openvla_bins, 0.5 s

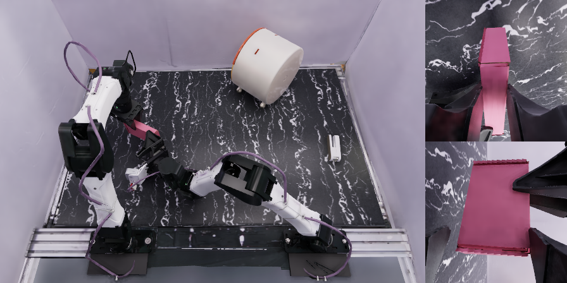R -224 6 1023, -72 -55 41, 1 -60 -80, 91. L -278 -65 1018, -18 39 90, 46 -78 43, 26. Camera 966, -1 -51 -86

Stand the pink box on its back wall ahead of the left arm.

154 159 100 129 128 127 255 128 130 130 125 126 129 64
